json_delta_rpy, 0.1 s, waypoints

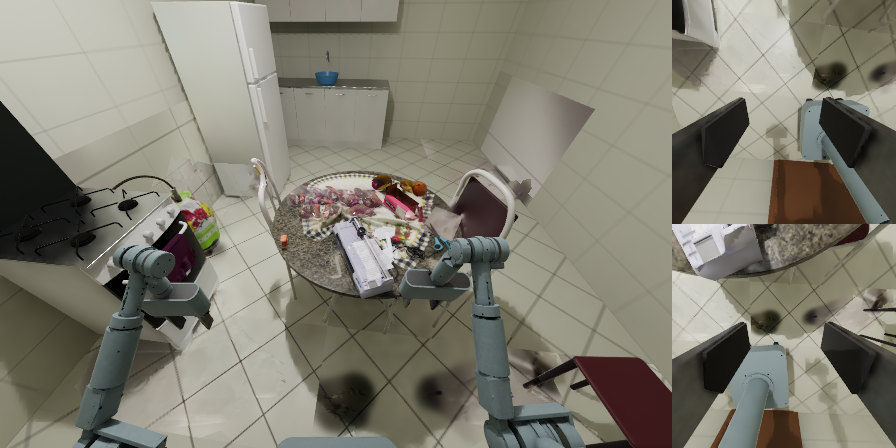R 527 -256 160, 17 -1 -99, -7 -100 0, 74. L 473 410 152, 2 0 -100, 0 -100 0, 74. Base. Head 0 42. Camera 169 -1 812, 74 0 -67, 0 -100 0

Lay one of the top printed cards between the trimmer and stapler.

{"right": {"position": {"x": -0.2, "y": 0.0, "z": 0.2}, "rotation": {"roll": -0.1, "pitch": 0.3, "yaw": -0.2}, "grip": 0.82}, "left": {"position": {"x": 0.4, "y": 0.0, "z": 0.5}, "rotation": {"roll": 0.2, "pitch": 0.2, "yaw": 0.1}, "grip": 0.82}, "base": {"forward": 14.5, "left": -0.1, "turn_left": 0.0}}
